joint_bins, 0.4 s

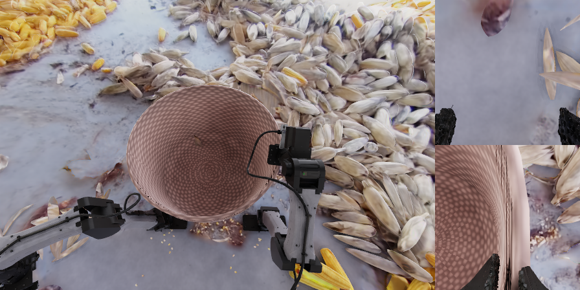R joints -2 59 96 -87 1 3, 198 -238 348, 63 -4 -78, -10 -99 -3, 15. L joints 120 106 117 -84 0 0, -201 571 242, -15 25 -96, 87 50 -1, 78. Camera -130 -38 954, 50 3 -86, 2 -100 -2

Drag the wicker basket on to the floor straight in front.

111 126 131 124 115 115 0 128 128 128 128 128 128 211
